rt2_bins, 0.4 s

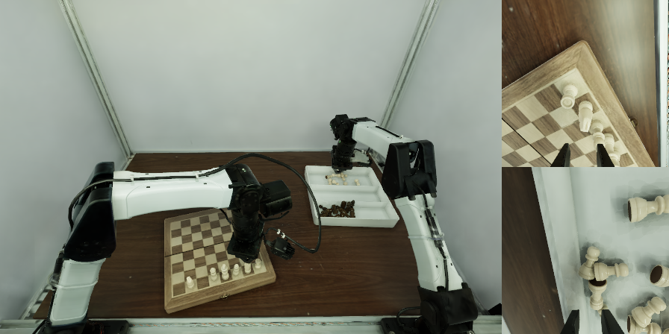R 554 -341 49, 30 -10 -95, -94 14 -31, 20. L 150 14 101, -2 -3 -100, -97 26 1, 22. Camera -177 6 656, 78 0 -63, -1 -100 -1

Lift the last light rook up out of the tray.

0 128 128 128 127 128 128 200 128 128 128 128 128 128 196
